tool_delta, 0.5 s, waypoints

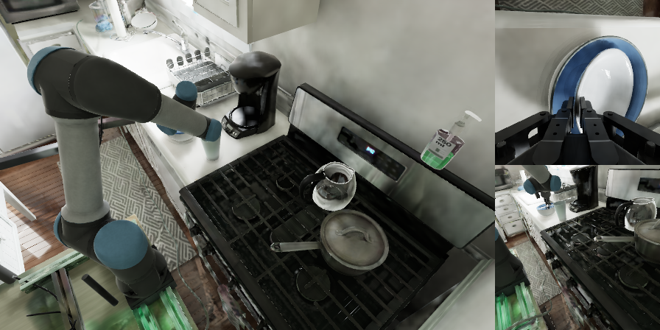R -278 807 961, -23 90 38, -46 -44 77, 6. Camera 886, 0 74 67, 100 0 0

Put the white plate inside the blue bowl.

R502497504500500500494
